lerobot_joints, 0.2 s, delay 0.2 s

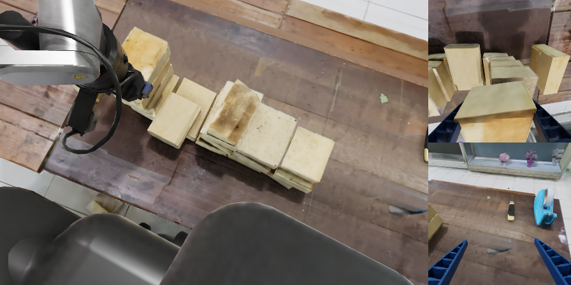R joints 18 -36 -45 -117 96 -69 49, 341 -418 247, 77 30 -57, 36 -93 0, 101. L joints -63 102 -59 -136 -94 -74 32, 289 324 253, 13 10 -99, -4 100 9, 79. Camera 123 33 885, 22 12 -97, 46 -89 0
{"right_j1.pos": 18.1, "right_j2.pos": -36.4, "right_j3.pos": -44.7, "right_j4.pos": -117.1, "right_j5.pos": 95.6, "right_j6.pos": -68.7, "right_j7.pos": 48.7, "right_grip.pos": 100, "left_j1.pos": -62.9, "left_j2.pos": 101.9, "left_j3.pos": -59.0, "left_j4.pos": -136.0, "left_j5.pos": -94.3, "left_j6.pos": -74.0, "left_j7.pos": 32.3, "left_grip.pos": 78}

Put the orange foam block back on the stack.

{"right_j1.pos": 18.1, "right_j2.pos": -36.4, "right_j3.pos": -44.7, "right_j4.pos": -117.1, "right_j5.pos": 95.6, "right_j6.pos": -68.7, "right_j7.pos": 48.7, "right_grip.pos": 100, "left_j1.pos": -67.3, "left_j2.pos": 87.2, "left_j3.pos": -59.3, "left_j4.pos": -143.8, "left_j5.pos": -100.1, "left_j6.pos": -83.6, "left_j7.pos": 13.5, "left_grip.pos": 63}
